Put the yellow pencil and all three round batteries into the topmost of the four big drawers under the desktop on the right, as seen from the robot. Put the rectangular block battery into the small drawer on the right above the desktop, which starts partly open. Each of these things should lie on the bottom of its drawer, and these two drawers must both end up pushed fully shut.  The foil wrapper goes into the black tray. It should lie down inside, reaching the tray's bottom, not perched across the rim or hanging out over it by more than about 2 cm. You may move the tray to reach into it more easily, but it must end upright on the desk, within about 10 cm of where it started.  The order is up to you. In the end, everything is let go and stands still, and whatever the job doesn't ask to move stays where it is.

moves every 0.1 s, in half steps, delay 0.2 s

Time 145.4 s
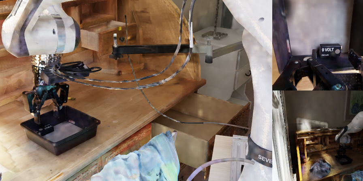C524 R432621472493600495433491427062e506493403

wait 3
R498506499
R494512501
R492516502498500499500
R492516502
R491522504
R491526504497500498500
R491530506
R490534508
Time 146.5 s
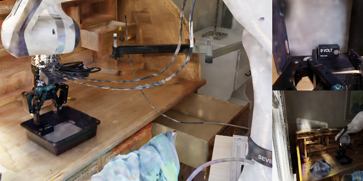C524 R432622471493600494433491426062e506493403

R487534509
R485536509
R484534511
R484534511
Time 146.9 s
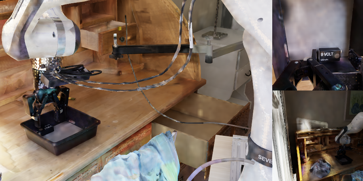C524 R433624470494600493432491427062e506494403

R483532513
R481530514
R483528515
R483526515
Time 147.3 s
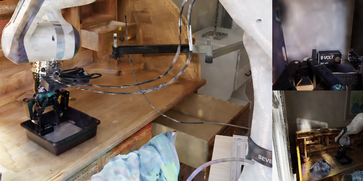C524 R433626470494600493432491427062e505495404

R483522515
R483520515
R483518515
R483518515
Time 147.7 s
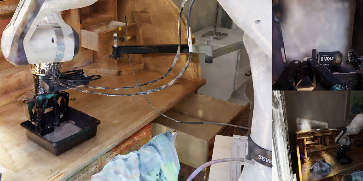C524 R433627470494600492432491427062e504496404

R486518515
R490514512
R493508507
R496502502
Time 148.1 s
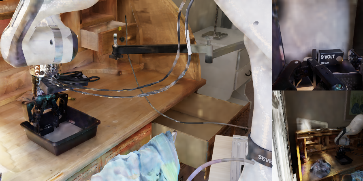C524 R431629471494600493433491427062e503498404

hold
R501494498
R501494498
R504496498
